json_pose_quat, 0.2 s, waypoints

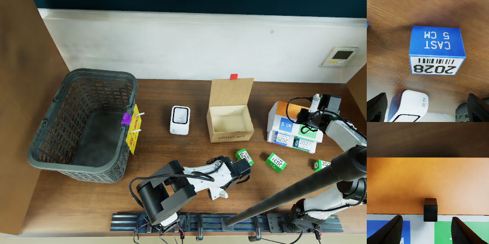R 421 -363 149, 62 -17 -76, -27 -96 -1, 47. L 187 103 90, 46 28 -84, -52 85 0, 75. Camera -119 211 940, 54 -3 -84, 0 -100 4
{"right": {"position": [0.421, -0.363, 0.149], "rotation": [0.044, 0.930, -0.129, 0.342], "gripper": 0.047}, "left": {"position": [0.187, 0.103, 0.090], "rotation": [0.269, -0.260, 0.924, 0.078], "gripper": 0.075}}

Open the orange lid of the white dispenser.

{"right": {"position": [0.439, -0.373, 0.130], "rotation": [0.047, 0.931, -0.128, 0.339], "gripper": 0.046}, "left": {"rotation": [0.269, -0.260, 0.924, 0.077], "gripper": 0.076}}
